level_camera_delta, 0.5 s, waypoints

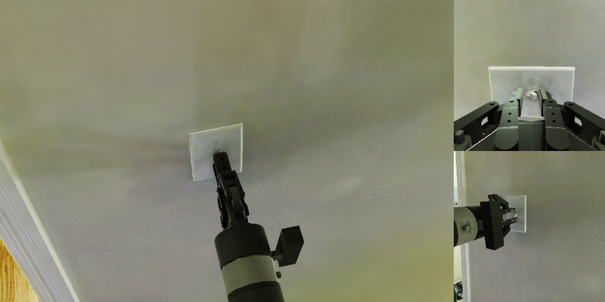R -6 764 522, -23 -12 97, -3 99 12, 22. Camera 1093, 0 81 59, 100 0 0

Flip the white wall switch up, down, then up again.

R500483498501500500501
